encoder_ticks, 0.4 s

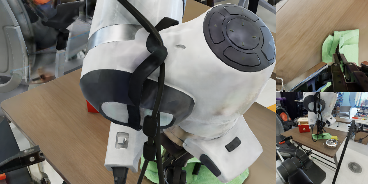R joints -38 32 32 -129 23 156 -1, 546 15 70, 9 44 -90, 49 76 42, 8. Camera 308 -349 527, 36 72 -59, 89 -45 0
1610,2413,2412,583,2313,3823,2039,8

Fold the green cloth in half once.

1614,2411,2409,584,2311,3814,2041,0
